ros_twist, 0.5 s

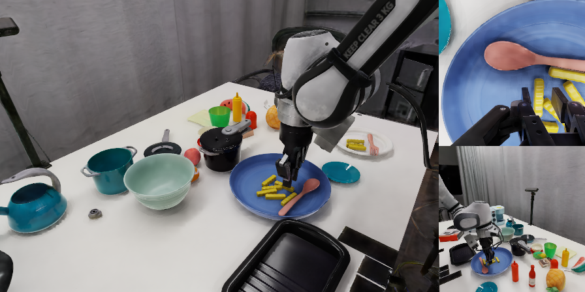R 536 46 43, 0 1 -100, -5 100 1, 30. Camera 295 572 492, 57 -63 -53, -76 -65 -4

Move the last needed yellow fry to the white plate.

twist: {linear: {x: 0.000, y: 0.001, z: -0.004}, angular: {x: 0.00, y: 0.00, z: 0.00}}
gripper: {position: 0.030}
